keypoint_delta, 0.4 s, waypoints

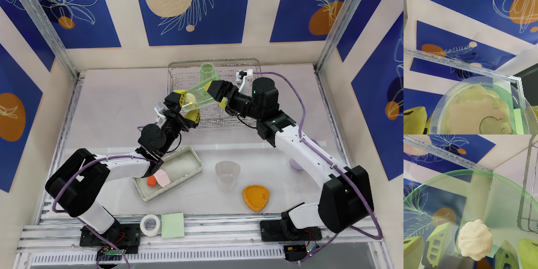R 19 659 533, -81 18 55, 36 90 23, 78. L -51 693 531, 52 -21 83, -42 -91 4, 80. Camera 968, -2 86 50, 100 2 0

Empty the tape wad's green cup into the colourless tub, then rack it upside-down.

R501500500514539510485465490 L500496502519535497484461501
